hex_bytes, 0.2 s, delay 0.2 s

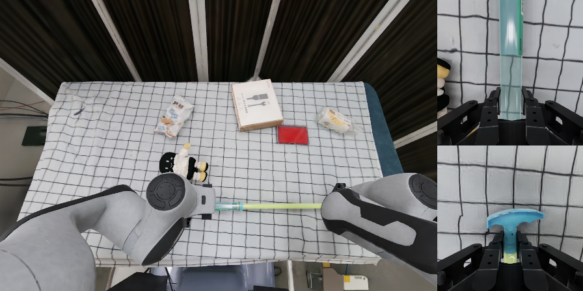R 396 699 53, 0 100 -1, 0 -1 -100, 15. L -88 692 51, 1 100 -1, 0 -1 -100, 25. Camera 724, 1 93 36, 100 -1 0

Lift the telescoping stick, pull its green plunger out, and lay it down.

803802805800800800FEF802806805800800800FFD
